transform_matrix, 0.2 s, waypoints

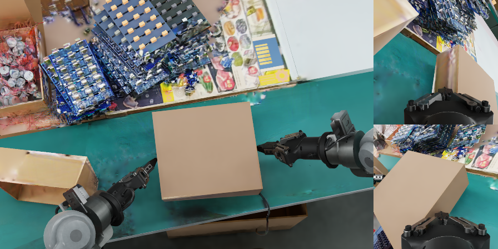R 473 -192 67, 33 69 -65, 58 -69 -44, 0. L 489 46 74, 58 -62 -54, 3 -64 77, 0. Camera 176 33 1202, 32 -6 -94, -20 -98 0
right matrix: 0.748 0.576 0.330 0.473 0.229 -0.691 0.686 -0.192 0.623 -0.437 -0.648 0.067; gripper: 0.000
left matrix: 0.817 0.029 0.576 0.489 0.457 -0.643 -0.615 0.046 0.352 0.766 -0.538 0.074; gripper: 0.000

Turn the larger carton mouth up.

right matrix: 0.671 0.656 0.345 0.476 0.238 -0.632 0.738 -0.184 0.702 -0.413 -0.580 0.096
left matrix: 0.816 -0.091 0.570 0.490 0.400 -0.623 -0.672 0.042 0.417 0.777 -0.472 0.098
